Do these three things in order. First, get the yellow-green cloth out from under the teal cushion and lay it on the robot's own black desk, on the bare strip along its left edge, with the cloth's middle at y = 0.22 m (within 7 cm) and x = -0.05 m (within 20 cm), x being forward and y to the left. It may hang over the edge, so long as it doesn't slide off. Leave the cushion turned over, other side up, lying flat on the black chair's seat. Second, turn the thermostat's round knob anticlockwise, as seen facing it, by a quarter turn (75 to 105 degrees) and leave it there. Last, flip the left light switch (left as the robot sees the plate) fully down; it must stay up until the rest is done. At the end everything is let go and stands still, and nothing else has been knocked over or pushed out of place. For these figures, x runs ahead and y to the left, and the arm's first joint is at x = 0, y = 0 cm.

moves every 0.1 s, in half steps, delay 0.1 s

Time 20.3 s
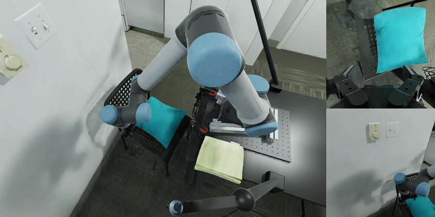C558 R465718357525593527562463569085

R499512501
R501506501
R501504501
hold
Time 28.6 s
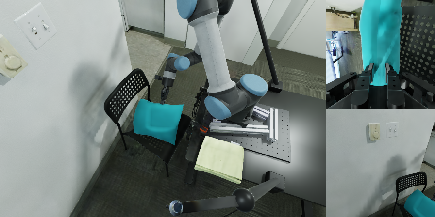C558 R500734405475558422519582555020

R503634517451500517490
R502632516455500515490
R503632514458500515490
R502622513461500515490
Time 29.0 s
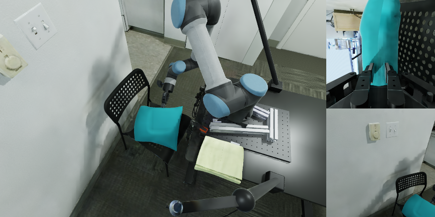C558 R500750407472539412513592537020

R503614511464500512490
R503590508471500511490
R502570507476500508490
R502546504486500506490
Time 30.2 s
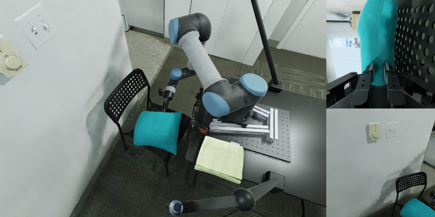C558 R500766409471521407506598520018

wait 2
R500498500500500500540
R500500500500500500540
R500500500500500500540
R500502500500500500540
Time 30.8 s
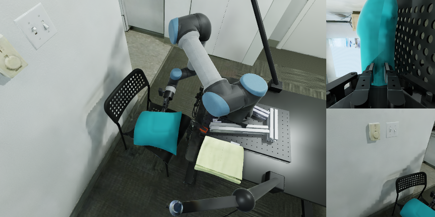C558 R500766409471521407506598520026

R500504503504500498540
R500508503508500497540
R502514507515500495530
R503518508522500494527
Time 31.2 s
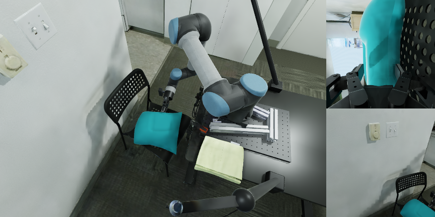C558 R500767409471523407507597522066

R503520511527500492519
R503522514531500491506
R503520517531500491500
R505520521531500491500
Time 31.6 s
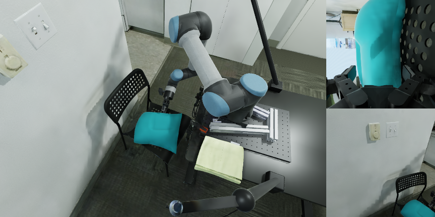C558 R501770410472534410510594532085

R513512545524500492500
R520506569515500495500
R525500581508500497500
R526496588
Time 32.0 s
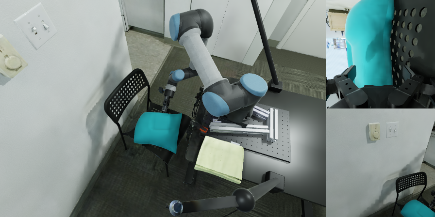C558 R502772416473543414513590541085

R522494576
R519492562
R512494542
R506494528
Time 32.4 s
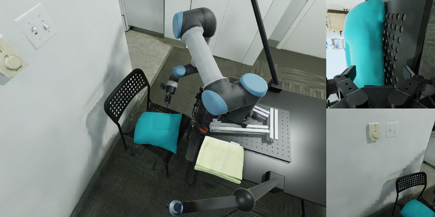C558 R505771424473543414513590541085

R503494517
R499496510
R499496507
R499496504
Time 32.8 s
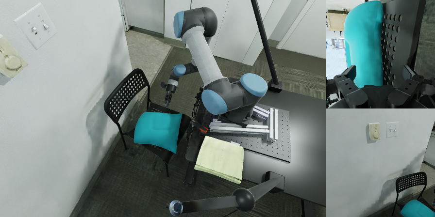C558 R506771426473543414513590541085

R499496504
R500496503
hold
hold
hold
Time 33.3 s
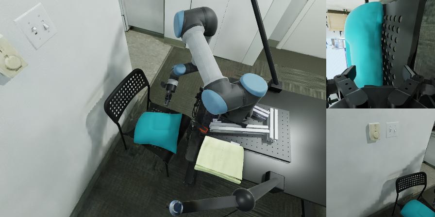C558 R506771426473544414513590542085

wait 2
R500488497501500499500
R500474497504500498500
R500432497511500497500
R500396497517500494500
R500352497524500492500
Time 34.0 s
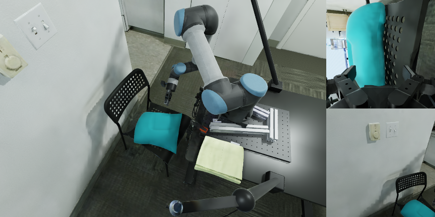C558 R506766426473546415514589544085

R498318496528500491500
R495298490534500493500
R494286483538500495500
R486284471542502502500
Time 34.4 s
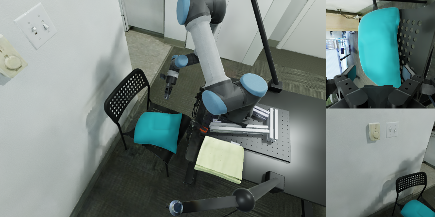C558 R505744426475557422517582554085

R483286459545504507500
R474290443549506516500
R468294432553506523500
R458298416556508531494
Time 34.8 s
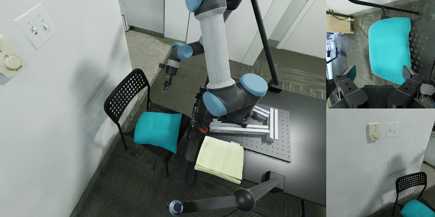C558 R503718422471570435515571569085

R452300405560508538494
R449304397562508542491
R446304391564508546490
R445306387565508548495
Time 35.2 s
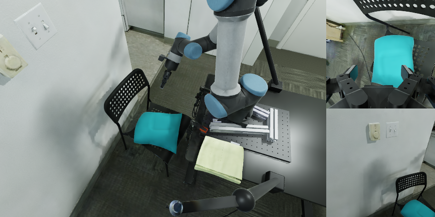C558 R497694412458579455508553585079

R443306386564508549495
R437308386561510549495
R432312386558510549500
R422318385554512548494
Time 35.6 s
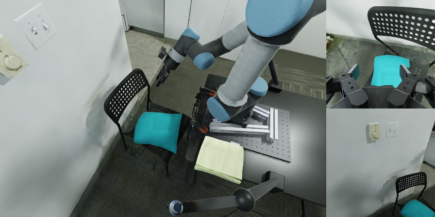C558 R490671399441578478504529596074

R413324385551514548495
R401332384545516548495
R391338386540516548495
R378346384532518550500
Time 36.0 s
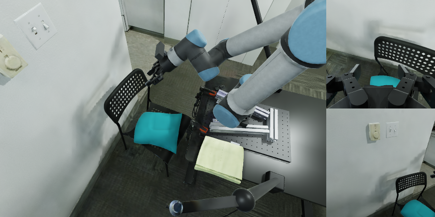C558 R479651386427568498506509599069

R367352385528518552500
R353362385523520552500
R344370385518520550500
R334378384514522552494
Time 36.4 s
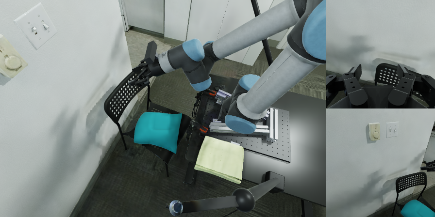C558 R463633373415551512513498599066

R328386384513522551494
R324390383510522551492
R323394385508522549490
R323396385508522549500
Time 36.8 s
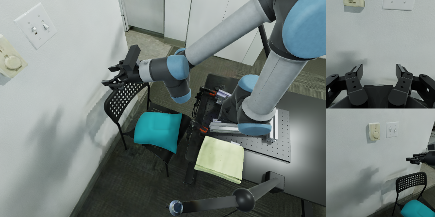C558 R442619361408531523523496597060

R323396385508520549500
R334404390508520546500
R344410397507518542500
R376430416505514535500
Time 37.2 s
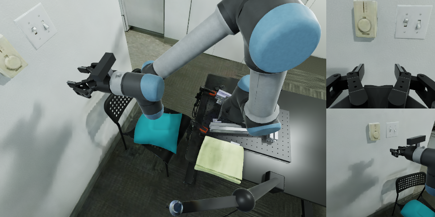C558 R421606348406512532532498595056

R405448435504512525500
R438470455503508517500
R464484471502504510500
R481494482
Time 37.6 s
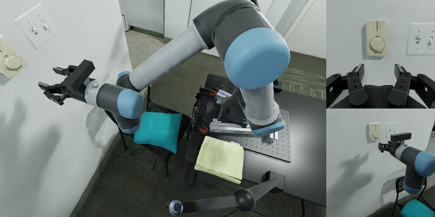C558 R410600341407501536536500593056

R490500490
R494504492
R497506494
R497506494
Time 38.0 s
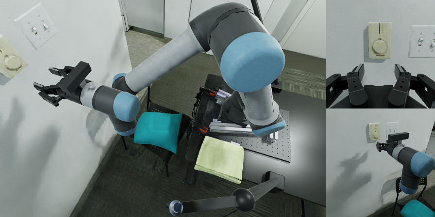C558 R409599340407500537537500593056

R498504496
hold
hold
hold
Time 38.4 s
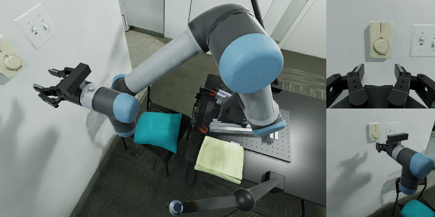C558 R409600340407500536536500593056

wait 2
R494496506
R487494507
R472486515
R454480522
R433472533500500500494
R415464541500500500494
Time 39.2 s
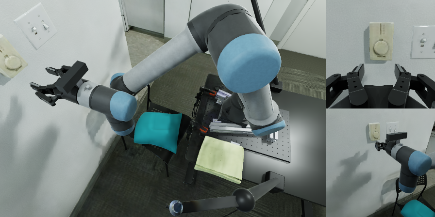C558 R405598341407500536536500593056

R411464542500500500493
R409464544
R425474536
R437484529
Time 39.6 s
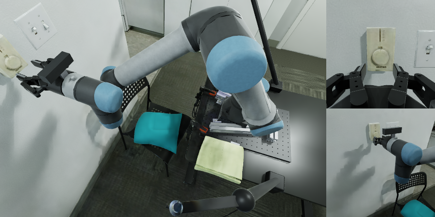C558 R395593346407500536536500593049

R451492523
R462498517
R473500513
R479502510
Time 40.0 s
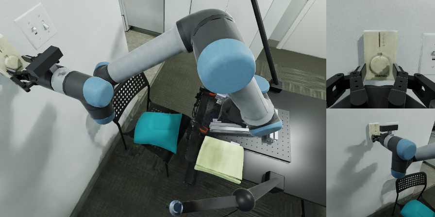C558 R390592348407500536536500593049

R486502509
R492502506
R494502506
R496502504
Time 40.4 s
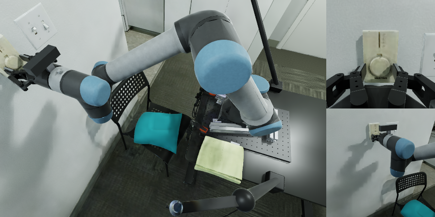C558 R388592349407500536536500593049

R497502503
hold
hold
hold
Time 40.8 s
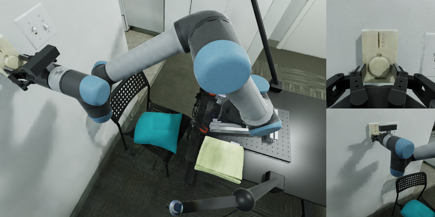C558 R388593349407500536536500593049

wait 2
R501498499500500500489
R500498500500500500489
R500498500500500500489
hold
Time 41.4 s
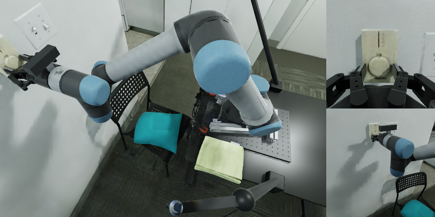C558 R388593349407500536536500593040

hold
R506500500
R506500500
R506500500
R504500498
R504498498
R504498498
R504500498
R504500498
R504500498
R504498498
R504498498
R504500498
R504500498
R504500498
R504500498521500492500
R504498498541500483500
R504498498580500468500
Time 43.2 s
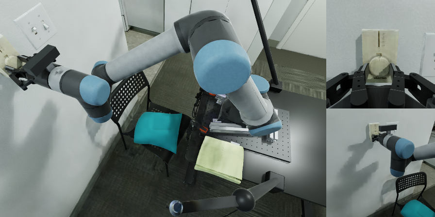C558 R388593349407500536536496593039

R504500498613500456500
R504500498644500444500
R504500498662500436500
R504500498674500433500
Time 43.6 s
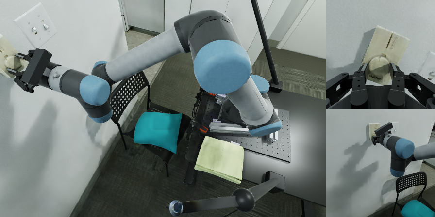C558 R388593349407500536531447579039

R504500498679500430500
R504500498662500436500
R504500498648500442500
R504500498609500457500
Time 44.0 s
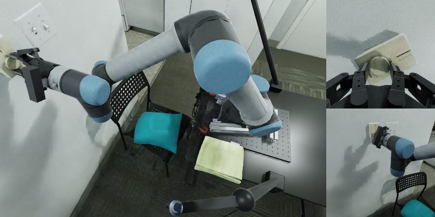C558 R388593349407500536511405529039

R504500498571500471500
R504500498541500483500
R504500498520500491500
R504500498510500495500
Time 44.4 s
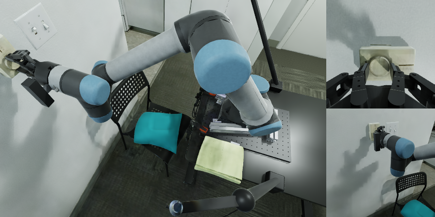C558 R388592349407500536500400499039

R503502497
R503502497
R504502498
R504500498500500500512
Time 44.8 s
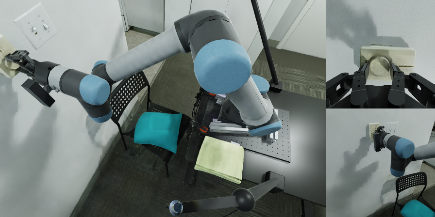C558 R388592349407500536499400498039

R504500498500500500512
R504502498500500500512
R503502497500500500512
hold
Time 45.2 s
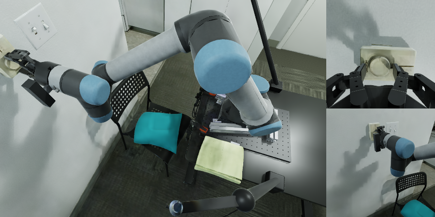C558 R388593349407500536499400498051

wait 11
R506498500
R511498497
R529498489497500500500
R543498483496500502500
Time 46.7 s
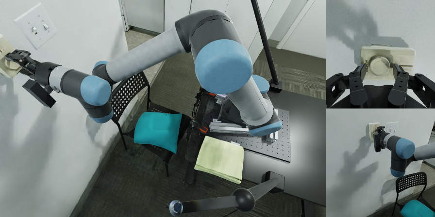C558 R389592349407500536499400498051

R554488507496500502487
R560478532496500502487
R556466572496500502469
R548456603497500500469
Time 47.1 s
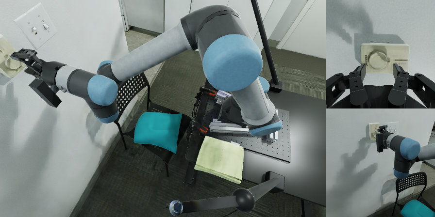C558 R395590350407500536500400499039

R533456625499500501471
R522458637500500500473
R508466640500500500479
R498472642500500500484
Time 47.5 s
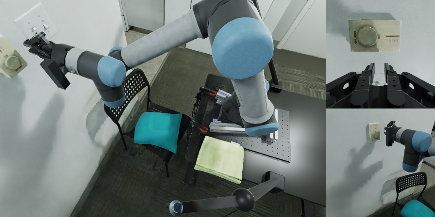C558 R399585365407500536500400500011

R487480628500500500489
R476486612500500500490
R468494586
R461498562
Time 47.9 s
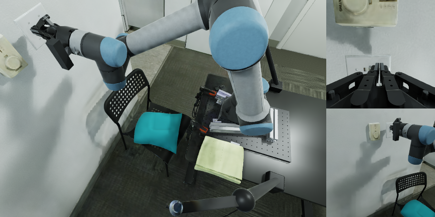C558 R398582379407499536501400500001

R463504539
R467508526
R475510518
R482510510
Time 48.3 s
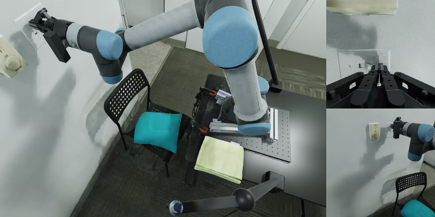C558 R394581384407499536501400500001

R487510507
R490508505
R493508504
R493508504
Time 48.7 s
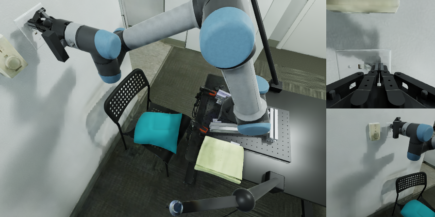C558 R393582384407499536501400500001

R496508504
R497506503
R499504501
hold
